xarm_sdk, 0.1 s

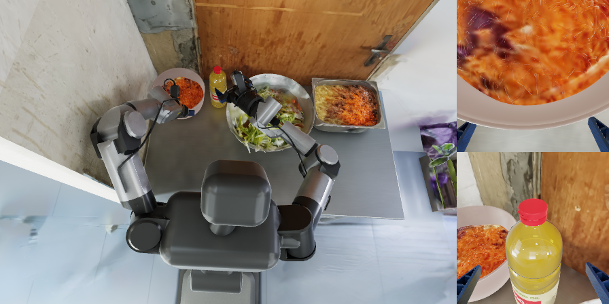R 616 17 244, 73 57 -37, 62 -79 0, 100. L 517 236 113, 37 3 -93, 9 -100 0, 101. Camera -41 -11 1164, 34 0 -94, 5 -100 1
right.set_servo_cartesian([615.6, 17.4, 243.9, 179.7, -68.0, 38.4])
right.set_gripper_position(844)
left.set_servo_cartesian([517.4, 236.4, 112.9, 179.9, -21.6, 5.4])
left.set_gripper_position(850)

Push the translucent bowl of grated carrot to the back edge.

right.set_servo_cartesian([615.7, 17.4, 243.8, 179.8, -67.9, 38.2])
right.set_gripper_position(850)
left.set_servo_cartesian([497.8, 234.1, 139.6, 180.0, -21.9, 5.1])
